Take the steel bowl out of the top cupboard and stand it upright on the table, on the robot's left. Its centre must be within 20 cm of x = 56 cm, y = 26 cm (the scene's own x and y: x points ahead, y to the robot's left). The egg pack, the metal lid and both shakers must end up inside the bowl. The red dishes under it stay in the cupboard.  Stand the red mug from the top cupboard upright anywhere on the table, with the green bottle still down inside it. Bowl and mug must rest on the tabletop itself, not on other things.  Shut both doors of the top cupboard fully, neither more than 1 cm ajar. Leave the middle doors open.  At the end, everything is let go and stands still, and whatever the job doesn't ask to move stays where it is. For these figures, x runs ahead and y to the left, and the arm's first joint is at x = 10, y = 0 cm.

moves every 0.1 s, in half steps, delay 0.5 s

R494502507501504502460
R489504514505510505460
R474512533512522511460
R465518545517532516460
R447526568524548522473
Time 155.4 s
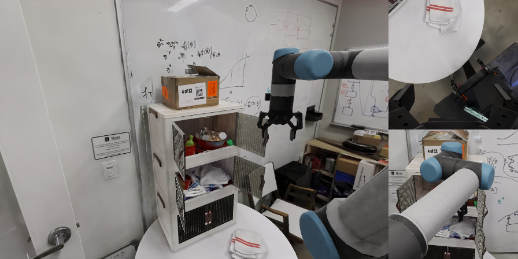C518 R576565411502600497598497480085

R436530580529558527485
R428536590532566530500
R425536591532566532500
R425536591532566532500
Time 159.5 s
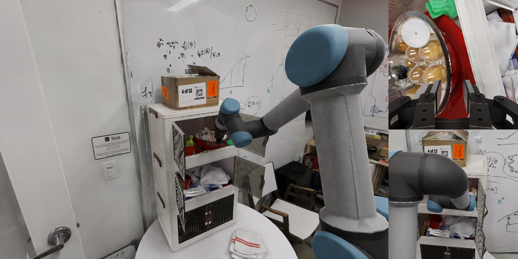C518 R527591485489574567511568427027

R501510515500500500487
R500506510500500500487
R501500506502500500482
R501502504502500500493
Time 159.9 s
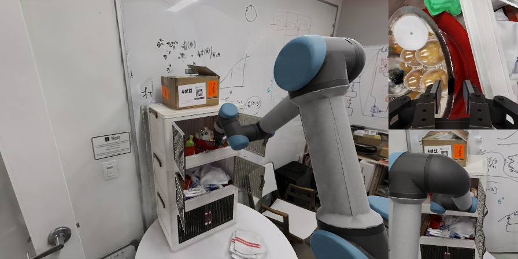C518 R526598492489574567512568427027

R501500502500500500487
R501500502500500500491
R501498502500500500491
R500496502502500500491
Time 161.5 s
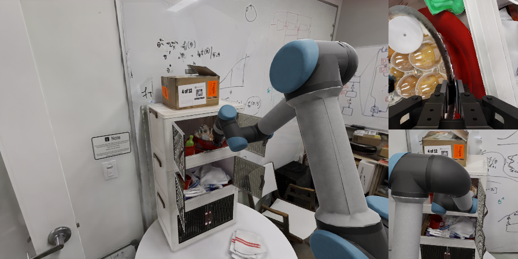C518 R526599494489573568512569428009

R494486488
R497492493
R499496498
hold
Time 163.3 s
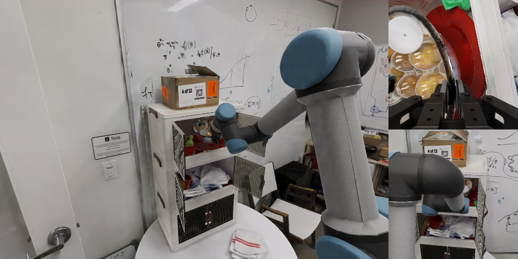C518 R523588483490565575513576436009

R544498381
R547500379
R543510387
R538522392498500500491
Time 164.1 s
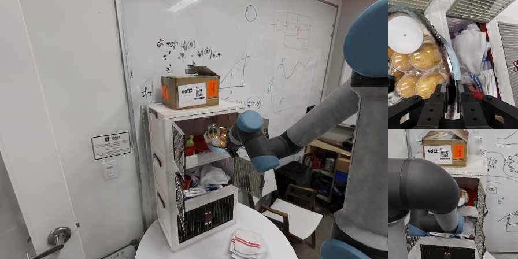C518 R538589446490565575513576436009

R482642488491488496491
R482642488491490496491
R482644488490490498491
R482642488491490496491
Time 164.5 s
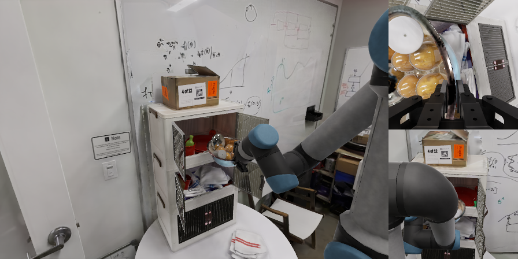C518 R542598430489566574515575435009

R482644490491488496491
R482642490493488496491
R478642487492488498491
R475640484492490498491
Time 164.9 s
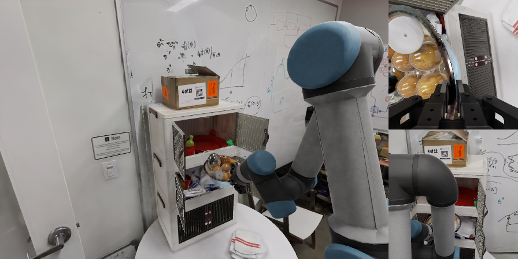C518 R539622428485570570521571433009

R468636480493490496491
R464634477493490496491
R455628473493490496491
R450626470492492498491
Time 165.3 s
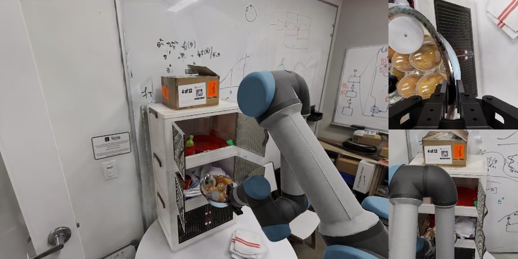C518 R536647426482574565527567431009

R440620466494494499491
R437616461496494499491
R430608457497496497491
R427604454497496497491
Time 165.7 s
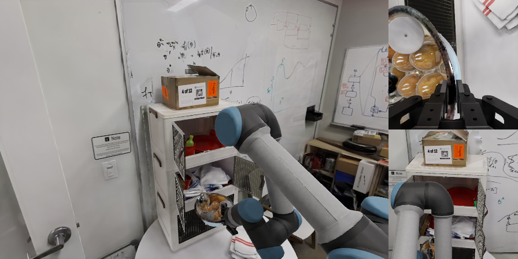C518 R530671422479577561532564430009

R423596453
R421592451498496500491
R419590450
R417590450
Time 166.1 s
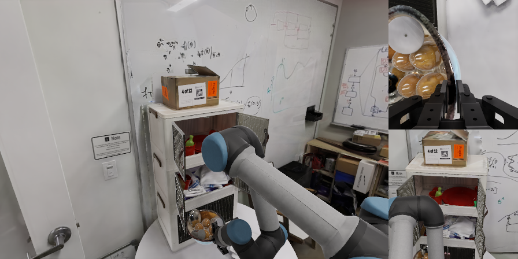C518 R518692416477578558535562430009

R419588452499498498491
R423586453
R441578462
R458570470499498498491
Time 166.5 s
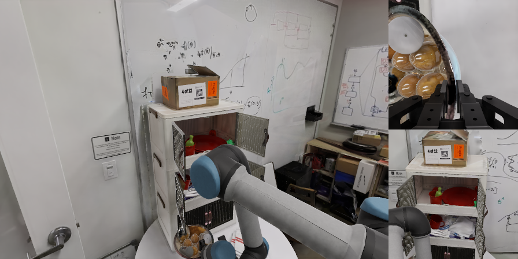C518 R503708408476579556537561430009

R483558484
R494552492
R505542497
R505534497
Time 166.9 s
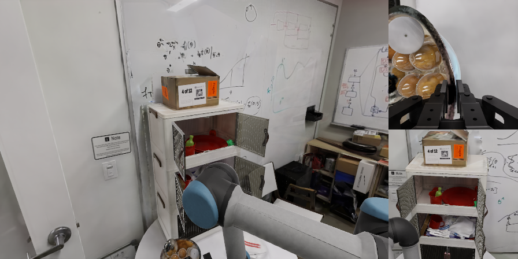C518 R488723400475579556538561430009

R507524497500500500515
R505516497500500500515
R504510499500500500515
R504508499499500498506
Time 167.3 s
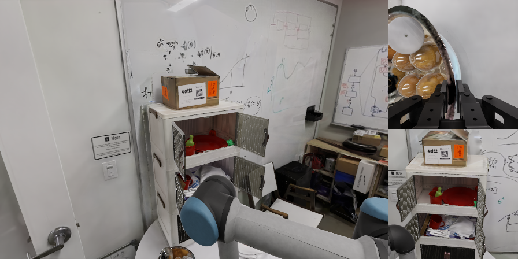C518 R484732398475580555539560430009

R506508499
R507508497
R504506499
R504504499
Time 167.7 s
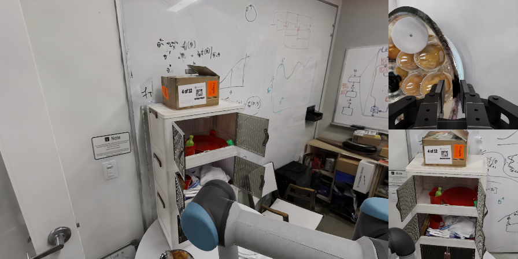C518 R484735398475579555539561431021

R502504499
R502504499
hold
hold
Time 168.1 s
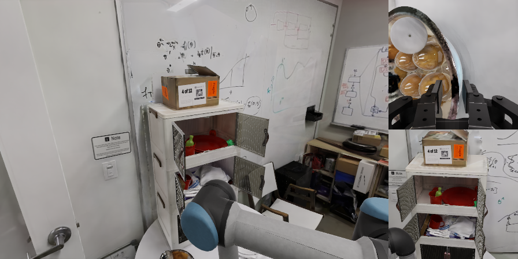C518 R484736397475580555539560430024

hold
R504492493
R508482485
R515458473
R518440465
R529428490
R534428522499502504500
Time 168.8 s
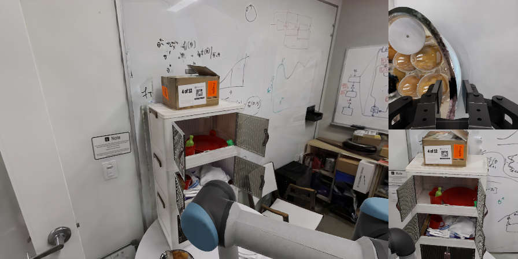C518 R484736397476580555539560430024

R549418563
R557408581499504504500
R566398596
R568398598499504504500
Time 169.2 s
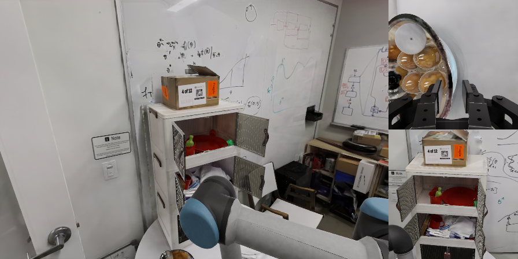C518 R488729392476580555540559430024

R569394600
R567394600499504504500
R562388595
R559382592500504502500
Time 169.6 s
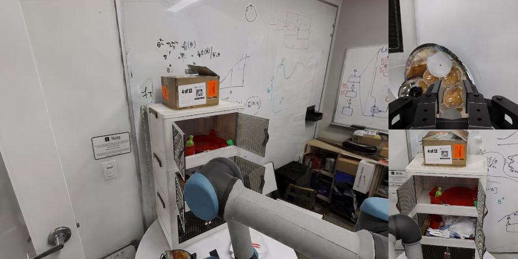C518 R498715403476581554538559429024

R550372584500504502500
R545366580
R533358569500504502500
R527354562
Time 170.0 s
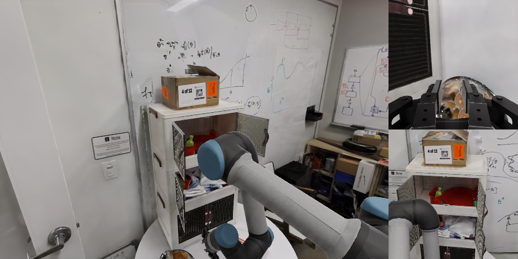C518 R511697420476581554536559427024

R513348550500504502500
R508346545
R496342536501504502500
R493342529
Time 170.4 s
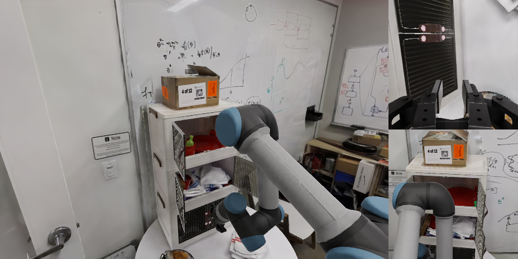C518 R520675435477581553533558426024

R488342524502504500500
R488340524
R484340525
R481340526502502500500
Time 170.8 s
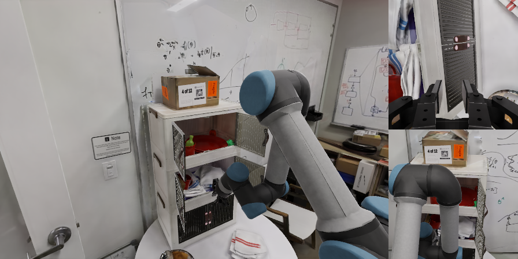C518 R523649444477582553532558425024

R462354538502504500500
R445364549
R415404564
R398432575
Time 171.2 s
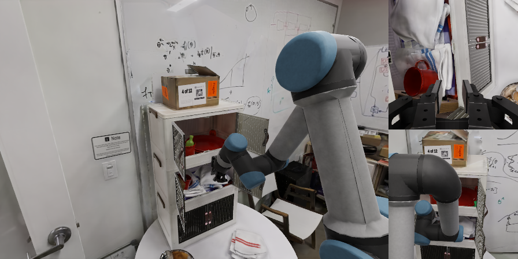C518 R521621448478582554530558424024

R395472572
R407488563
R435502540
R456500529
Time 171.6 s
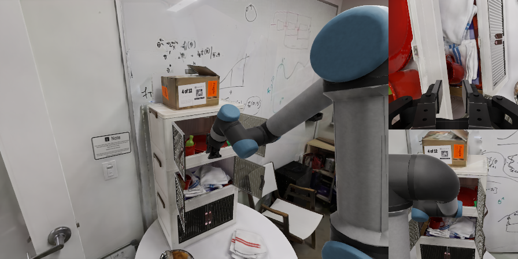C518 R514596456480581554529558424024

R481500510
R491498504
hold
hold
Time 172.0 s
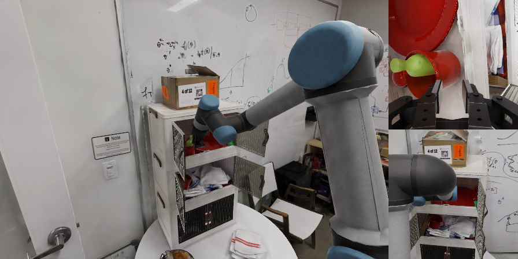C518 R497591468479581555529558424024

hold
hold
hold
hold
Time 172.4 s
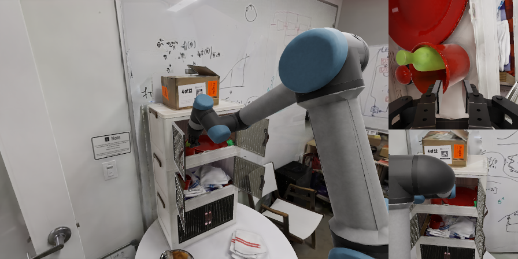C518 R493591471479581555529558424024

hold
R498506508
R499512514
R495530530
R495540538500502500500
R494540536
R496530526
R499516514500500500490
R502510509500500500490
R503504505500500500484
R501504504500500500493
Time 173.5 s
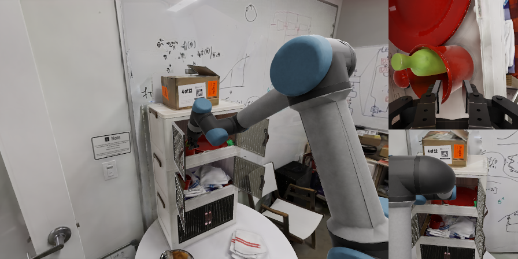C518 R491596475480581555529559424024

R501504504500500500487
R501502504500500500492
R501502502500500500492
R502502500498500500493
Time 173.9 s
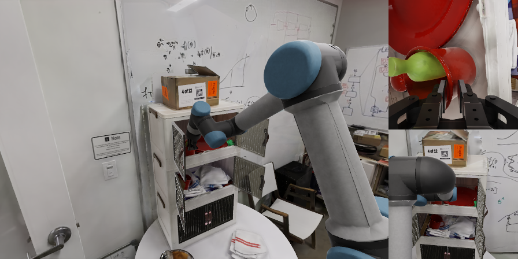C518 R491599477480581555528559424014

hold
hold
hold
hold
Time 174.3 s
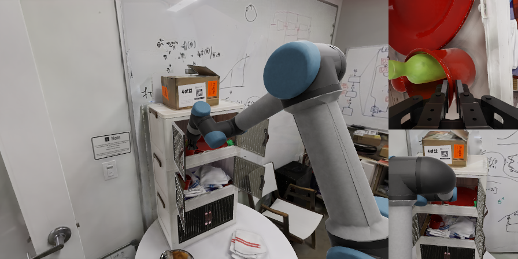C518 R491599478479581555528559424008

R502496499504500501493
R503488497508500502493
R504468493517500506493
R505452489525500508493
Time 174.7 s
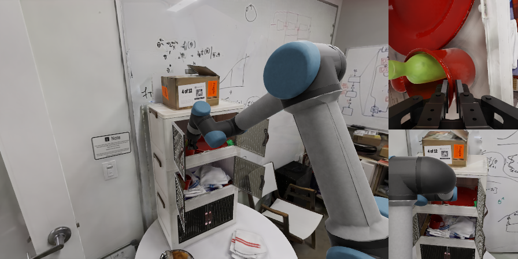C518 R491599478479581555528558424008

R505440487531500509493
R505438487531500509493
R503448488523500507493
R500460490517500506493
R497476493509500504493
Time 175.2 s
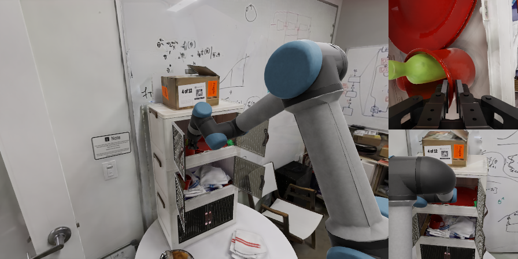C518 R492597477478577560527563428008

R497484495
R499490498
R499490498
R499490498
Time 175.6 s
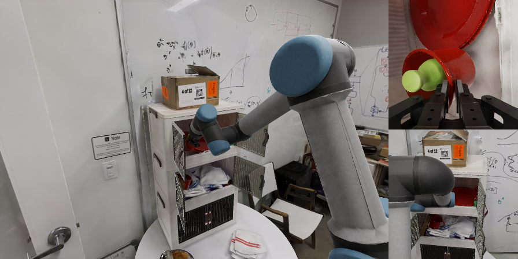C518 R493589476475566571524575439008

R499492498
R498496500
hold
hold
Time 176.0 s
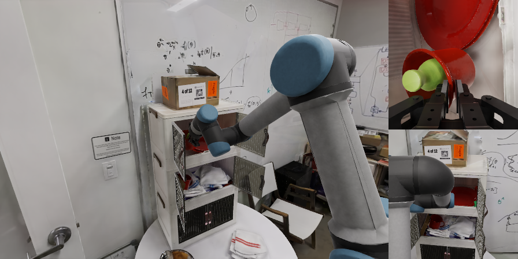C518 R493587475474563573523577441008

hold
hold
R506500493
R512500484
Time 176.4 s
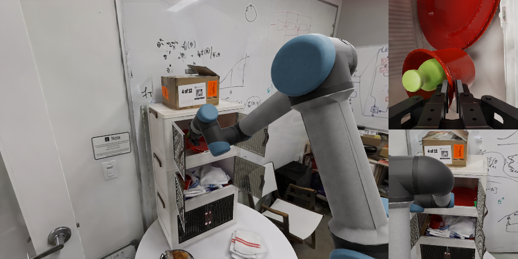C518 R493586475474563573522578441008

R529500464
R540498450
R563498424
R574498411
R588500395
R589500393
R584518403499498498493
R577534415
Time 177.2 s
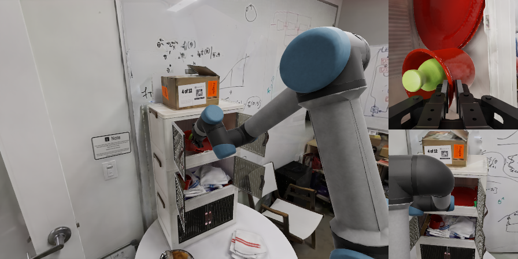C518 R498586468474563573522578441008

R561572440495494497493
R549596456493492496493
R534628477489488495493
R530646484489486493493
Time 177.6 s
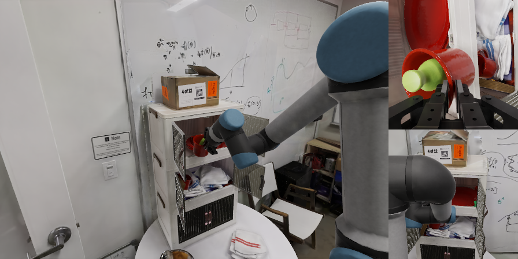C518 R513586449474563573523578441008

R527658490487486493493
R527658490487486493493
R527658490487486495493
R529660490487486495493
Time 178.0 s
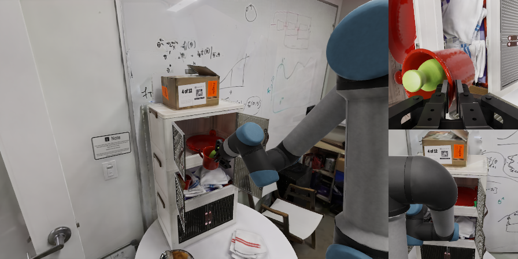C518 R523599438472566570527575440008

R529662488487486493493
R527662488487486493493
R525658489489486493493
R523658491489486495493
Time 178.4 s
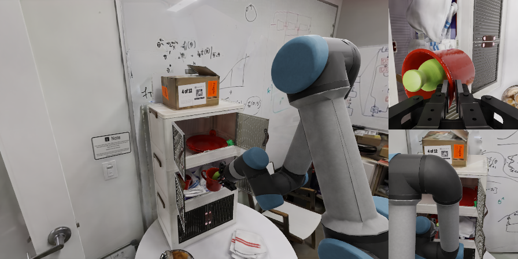C518 R528626436468571563535570438007

R515656497489486495493
R506658501491486496493
R494652507493486496493
R488652509495486497493
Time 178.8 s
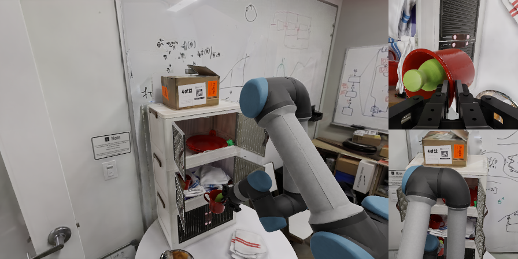C518 R532655434466577554543564436007

R478648515497486497493
R473646518497488497493
R469638517497488497493
R470630516496490499493
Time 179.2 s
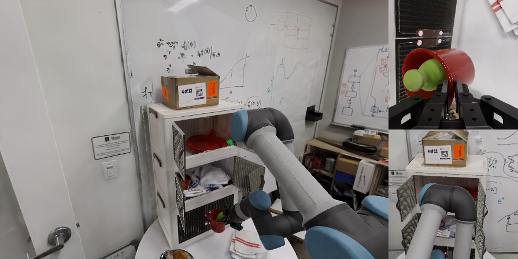C518 R534682434463581547550559437007

R477608511498492500493
R485590505498494500493
R494564499
R497552495
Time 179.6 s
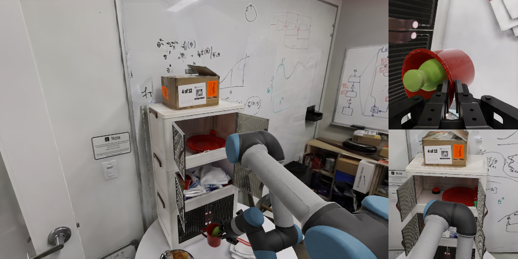C518 R530708438461582542556557441007

R501540494
R501536494
R502524492498500500514
R501514494498500500514
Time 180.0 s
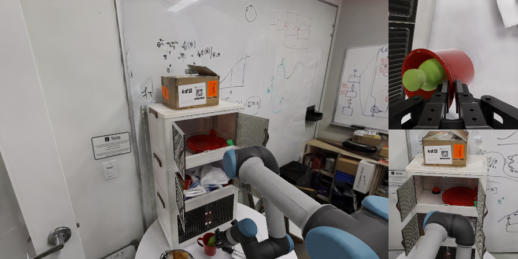C518 R526726441459582540559557443007

R503508495498500500514
R503508495498500500505
R503506495
R503506495
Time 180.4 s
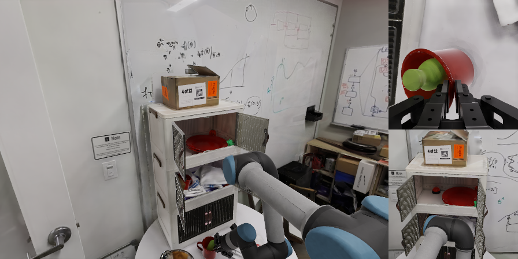C518 R525733441459582540560557443007

R503504497
R501504496
hold
hold
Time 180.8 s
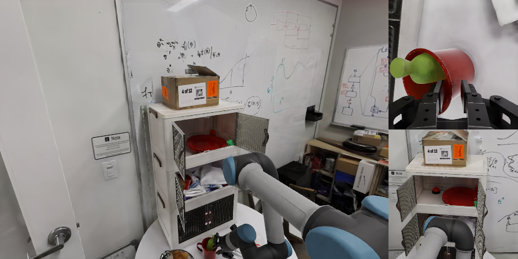C518 R525733440459582540560557443021

hold
hold
R505490497
R508478494
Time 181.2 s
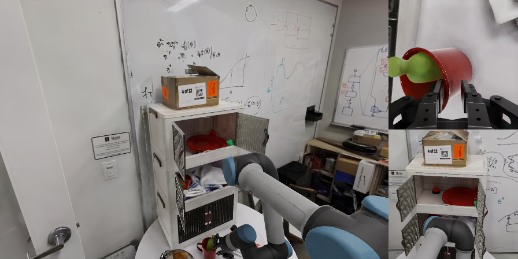C518 R525734440459583539560556443021

R516450485
R521426480
R515388481502506500500
R506364485502512500500
R497342487502518500500
R495336486502518500500
R491332486501518502500
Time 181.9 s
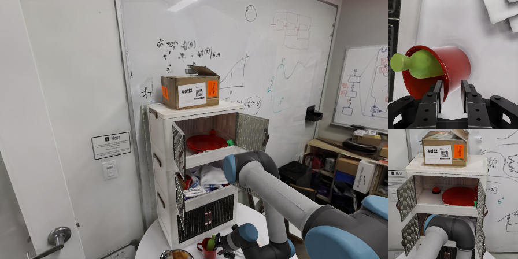C518 R528729437459583538560556442021

R490334483501518502500
R487336478503520503479
R485338476504520501479
R480342473504520501480
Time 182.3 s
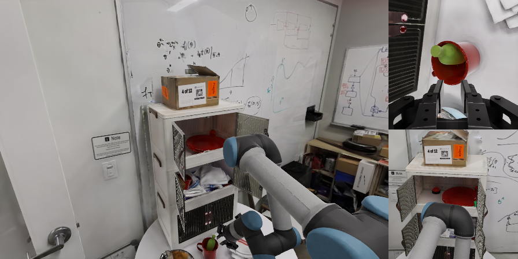C518 R529706434463583542555556438021

R479342468504520501495
R473346465505520503500
R474348463505522503500
R470350462505522503500
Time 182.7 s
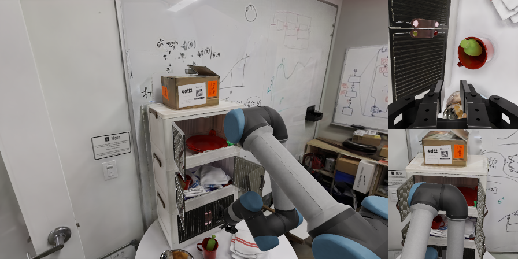C518 R528676430467582546547557432013

R470350460506522501499
R468352460506520501499
R468350460506520501499
R468350460505522503499
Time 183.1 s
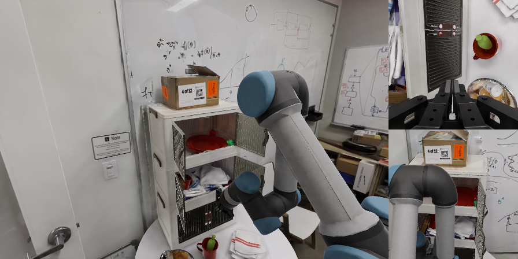C518 R524649424473581552537558428002

R470350460505522503499
R470350460505522503499
R468350460505520503499
R467352457505520503499
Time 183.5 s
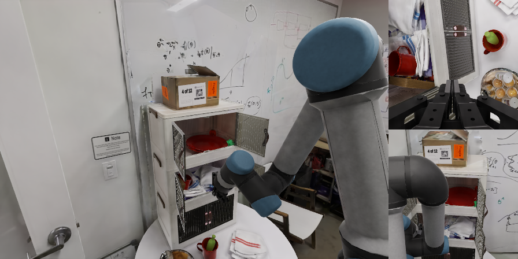C518 R519623417481580557527561425002

R465352457505522503499
R445372454505518503499
R425390452505516503499
R394434451504508501499
